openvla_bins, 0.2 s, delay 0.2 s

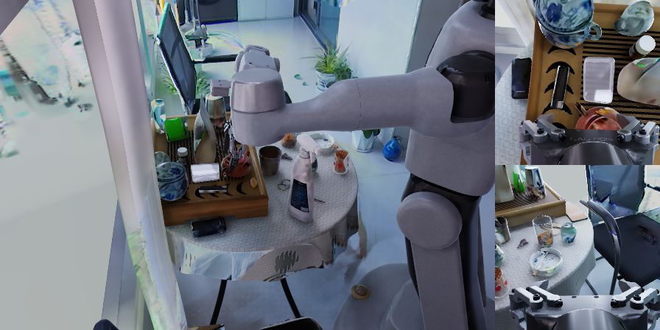R 441 -202 1445, -76 31 57, 34 -56 75, 101. L -55 -9 1237, -24 79 57, -19 -61 77, 91. Camera 867, -1 -80 -61

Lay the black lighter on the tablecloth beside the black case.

128 128 128 128 128 128 255 125 131 122 129 134 127 132
